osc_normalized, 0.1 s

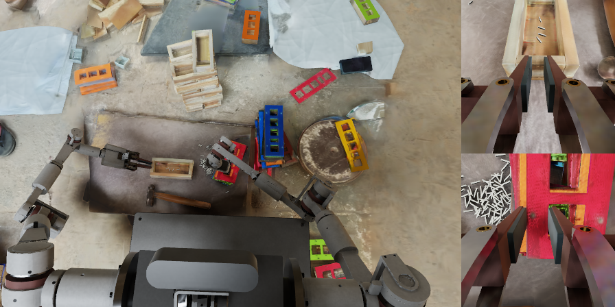R 478 20 64, 21 -5 -98, -24 -97 -1, 22. L 490 341 46, -1 -80 -59, -100 1 0, 12. Camera 36 -44 1443, 35 2 -94, 4 -100 -1

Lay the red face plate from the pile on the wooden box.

[-0.003, -0.003, -0.003, 0.000, 0.000, 0.000, 0.68, 0.000, 0.000, 0.000, 0.000, 0.000, 0.000, 0.68]
